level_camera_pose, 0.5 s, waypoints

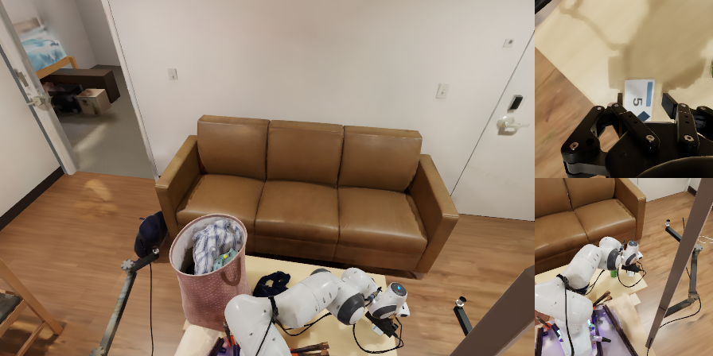R 563 1524 714, -1 100 0, -66 -1 75, 63. Camera 1548, 0 62 78, 100 0 0
R641881429499600500434499575063

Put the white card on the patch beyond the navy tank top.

R642886428499600500434500575063
